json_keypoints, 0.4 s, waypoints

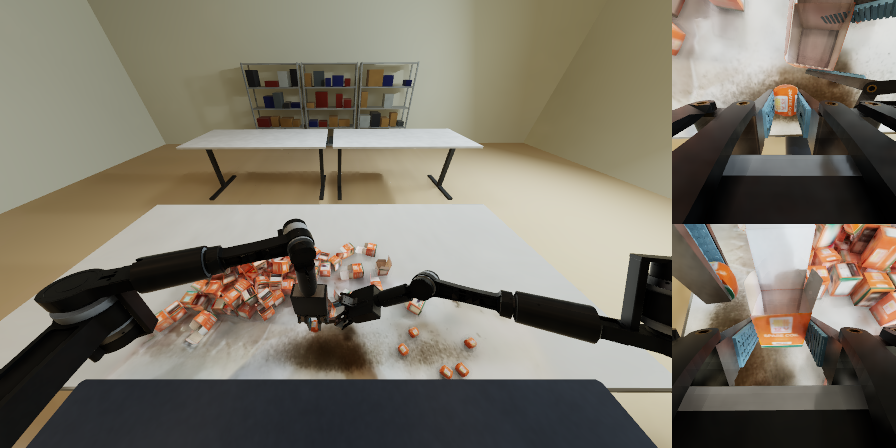R 437 25 90, 15 71 -69, 98 -19 1, 47. L 381 74 122, 0 0 -100, -3 -100 0, 23. Base. Camera 108 1 772, 78 0 -63, 0 -100 0
{"right": {"points": [419.0, -60.3, 172.8, 403.7, 31.2, 89.7, 469.6, 18.5, 90.5]}, "left": {"points": [381.9, 74.3, 242.4, 380.7, 52.3, 122.4, 382.2, 95.6, 122.3]}, "base": [0.0, 0.0, 0.000]}

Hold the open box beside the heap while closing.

{"right": {"points": [439.4, -46.9, 138.5, 412.9, 54.0, 70.7, 478.2, 50.8, 72.0]}, "left": {"points": [381.8, 74.4, 242.4, 380.7, 53.7, 122.5, 382.1, 94.2, 122.3]}}
